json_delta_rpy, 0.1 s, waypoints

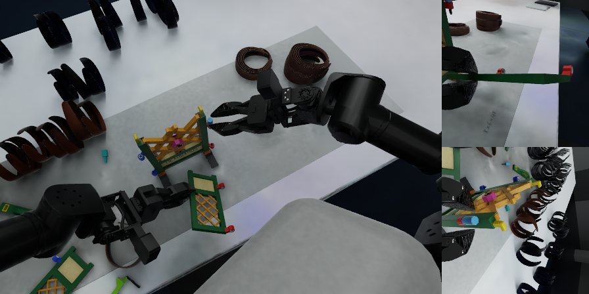R 474 -110 239, 50 71 -50, 82 -57 0, 28. L 351 22 139, 2 -80 -61, -27 58 -77, 10. Camera 165 21 872, 34 -17 -93, -44 -90 0

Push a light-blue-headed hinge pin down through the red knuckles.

{"right": {"position": {"x": 2.8, "y": 3.6, "z": -3.3}, "rotation": {"roll": -0.1, "pitch": 0.4, "yaw": 0.2}, "grip": 0.27}, "left": {"position": {"x": -0.9, "y": -0.6, "z": 0.1}, "rotation": {"roll": -0.2, "pitch": 0.4, "yaw": 0.2}, "grip": 0.00}}
